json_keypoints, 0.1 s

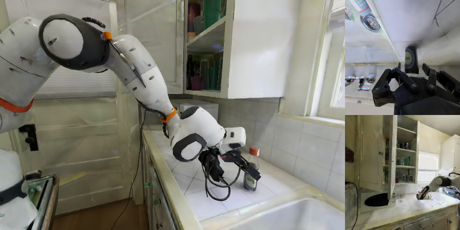R 724 -350 76, 66 -30 -69, 43 90 1, 75. Camera 209 -572 390, 56 80 -20, 82 -57 0
{"arm": {"points": [644.6, -313.2, 158.6, 703.1, -392.6, 75.3, 744.0, -306.5, 76.5]}}

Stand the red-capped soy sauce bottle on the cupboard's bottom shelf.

{"arm": {"points": [658.4, -317.5, 151.7, 726.2, -380.4, 70.3, 750.0, -330.2, 70.3]}}
